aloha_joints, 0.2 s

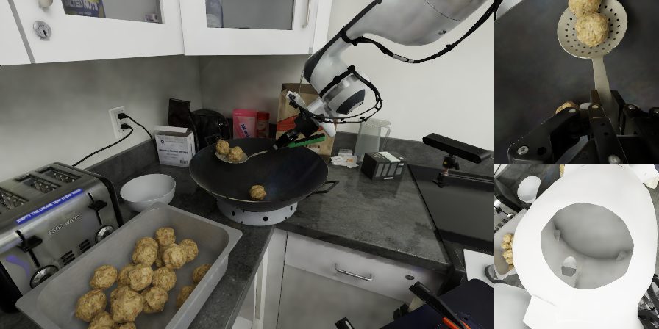R joints -40 34 27 -108 50 138 88, 679 -46 164, 36 64 -67, 64 -70 -32, 17. Camera 47 362 492, 80 -39 -46, -44 -90 1
[-0.694, 0.586, 0.476, -1.879, 0.865, 2.400, 1.537, 0.19]

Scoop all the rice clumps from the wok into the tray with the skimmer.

[-0.680, 0.493, 0.451, -1.929, 0.823, 2.365, 1.609, 0.00]
